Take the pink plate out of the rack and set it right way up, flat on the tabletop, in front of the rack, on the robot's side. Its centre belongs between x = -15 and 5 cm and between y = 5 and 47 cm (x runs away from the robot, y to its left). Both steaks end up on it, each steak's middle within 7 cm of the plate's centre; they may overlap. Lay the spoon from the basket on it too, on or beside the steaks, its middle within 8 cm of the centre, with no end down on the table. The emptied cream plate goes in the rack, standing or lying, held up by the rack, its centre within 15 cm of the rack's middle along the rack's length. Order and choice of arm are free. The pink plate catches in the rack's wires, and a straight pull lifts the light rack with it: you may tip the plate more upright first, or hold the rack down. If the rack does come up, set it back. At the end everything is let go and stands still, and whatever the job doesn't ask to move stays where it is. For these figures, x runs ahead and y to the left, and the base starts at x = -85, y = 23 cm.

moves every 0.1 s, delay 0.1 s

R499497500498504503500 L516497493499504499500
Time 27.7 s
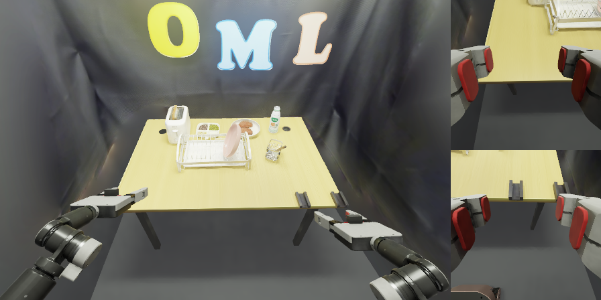C543 R613691362502569573600497499105e613625227 L406684387501565576600502498105e400623248 E500543

R498498498495508506500 L531494485499507497500
R496494501494514511491 L544491480499510496494
R495492501493518513490e492499530 L551492475497511496495
R493489502492518514494e491497536 L554491474497512496500
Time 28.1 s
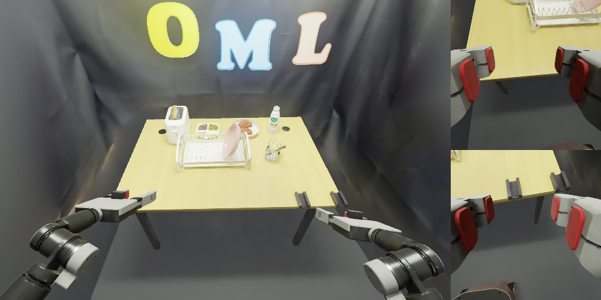C543 R612689362505574567598510482095e607625235 L421681380512566574599497486100e398624245 E500543

R495489503491518514500 L555490474498512496500
R494488504492520515496 L555490474498512496494
R494488503492520515493 L555490474497513495493
R494489502491519515495 L554490474497512495500
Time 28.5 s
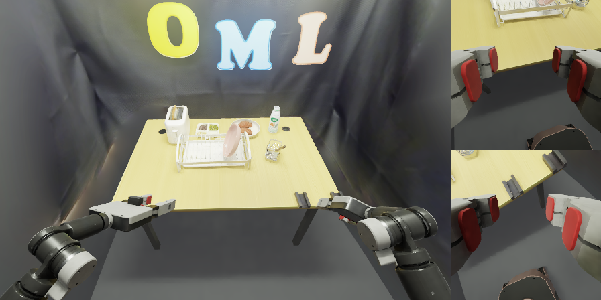C543 R610683364505583555583527452081e601622252 L446677369530568567594490468091e397624244 E500543

R495489502491519515495 L554491474498512496500
R495488503492520515495 L554490475498512496494
R496488503491520515493 L554490475497512495492
R496489503491518514494 L555489475498513495500
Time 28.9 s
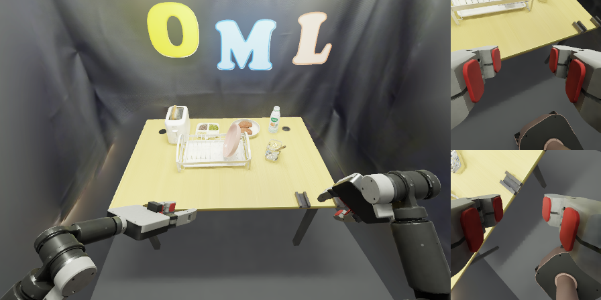C543 R607678365499590543556536425067e596613268 L470673357547568557585482451082e398624246 E500543

R497489503492518513500 L554490475498512496500
R499492501494514510500 L554490474497512496493
R500495500496509507500e510490511 L555490474497513496492
R501499498497505503500e509496505 L555490476498512496500
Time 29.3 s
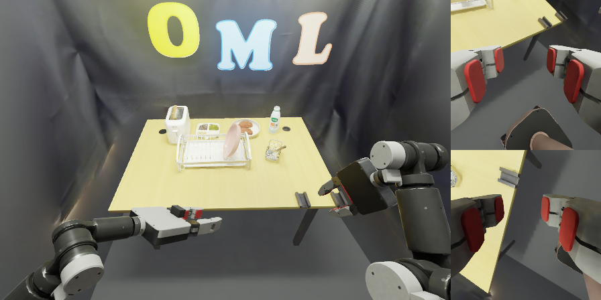C543 R605674366491593535529536411064e596604279 L494668346562565544573474436073e401623252 E500543

R504501498 L555489476498512495500
R503503498 L555489475498513495494
R502503497 L554490475498512496492
R502502496 L554490475497512496495
